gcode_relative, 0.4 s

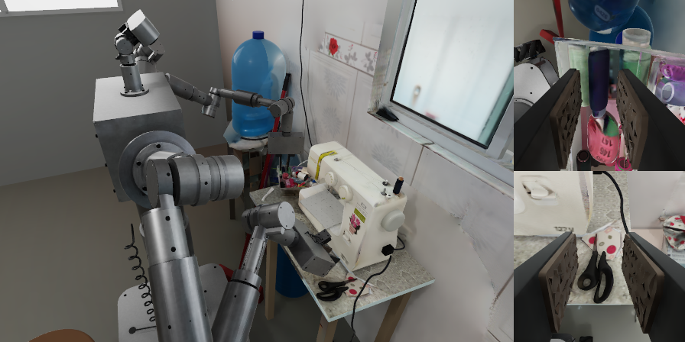R 338 -368 177, 73 0 -68, 0 -100 0, 28. L 496 215 59, -1 1 -100, 94 -35 -1, 22. Camera -45 -804 821, 31 77 -56, 93 -38 0

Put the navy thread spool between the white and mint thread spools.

T1 G91 G1 X0.0 Y0.0 Z0.0 A0.0 B0.0 C0.0 S27.2
T2 G91 G1 X0.0 Y0.4 Z-4.0 A0.0 B0.0 C0.0 S21.9
